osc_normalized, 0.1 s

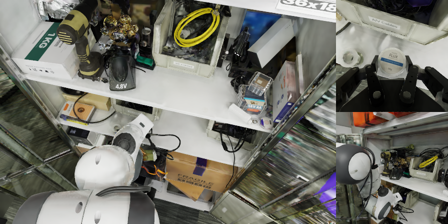R 732 118 38, 58 11 -81, 19 -98 1, 56. Camera 272 -87 946, 53 8 -84, 17 -99 1

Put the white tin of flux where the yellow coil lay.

[-0.084, -0.036, 0.074, -0.003, -0.006, -0.013, 0.62]
